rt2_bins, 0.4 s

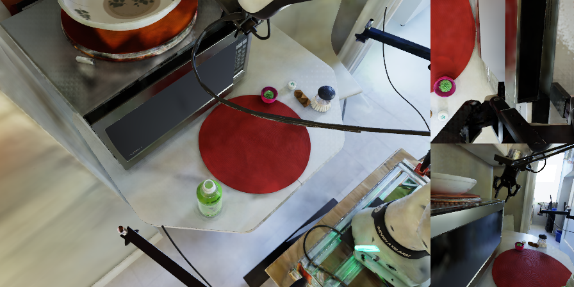R 631 -16 314, 31 1 -95, 95 3 31, 56. Camera 191 410 826, 34 -29 -89, -64 -77 0

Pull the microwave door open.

0 124 130 117 128 128 128 94
